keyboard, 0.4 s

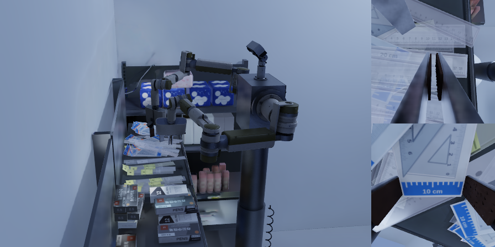R -158 772 1894, 2 100 -1, -64 2 77, 81. L -81 760 1804, -6 86 50, 100 1 10, 5. Camera 793, 0 34 94, 100 0 0

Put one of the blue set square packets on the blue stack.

R> d16 w13 i1 l1 x6 L> x2
